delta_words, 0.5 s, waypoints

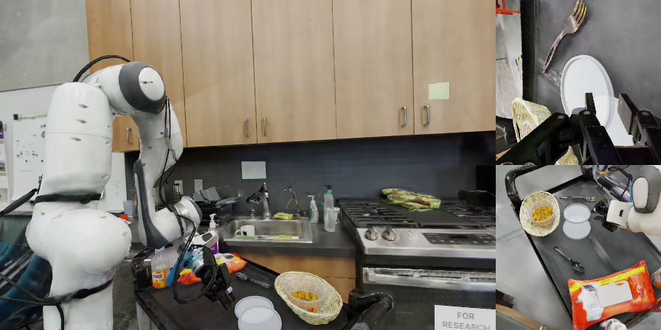R -71 411 673, 62 64 -45, -51 77 39, 29. Camera 467, 0 3 100, 100 4 0

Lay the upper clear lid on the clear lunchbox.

R right 12 down 35 near 6 tipaway 0 open 1
